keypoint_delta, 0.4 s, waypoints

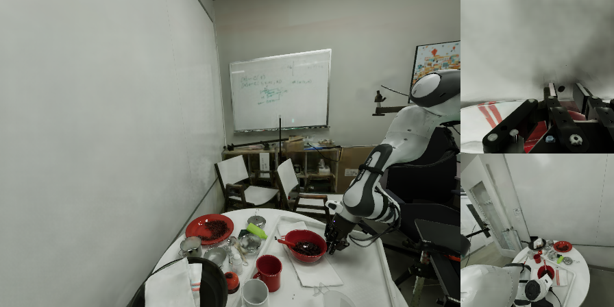R 371 613 664, -43 90 -2, 1 -1 -100, 24. Camera 632, -2 24 97, 100 8 0

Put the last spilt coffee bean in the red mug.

R498499501499499499499500508
